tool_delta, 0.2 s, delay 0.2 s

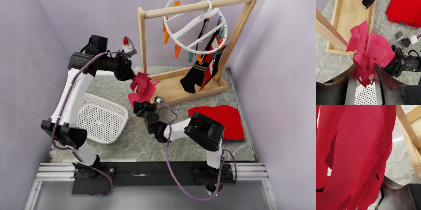R -87 793 498, -34 1 94, 71 67 24, 34. L -98 588 525, 78 51 35, 42 -1 -91, 28. Camera 957, 2 85 52, 100 -2 0

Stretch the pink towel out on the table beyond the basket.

R502501501500501501486 L500500500500500501472
